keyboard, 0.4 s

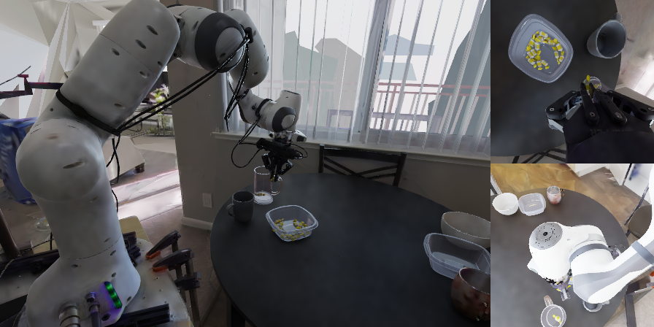R 120 445 927, -12 99 8, -85 -14 52, 14. Camera 611, 0 38 92, 100 -1 0

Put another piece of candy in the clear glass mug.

> a24 r11 w52 k2 l3 x14
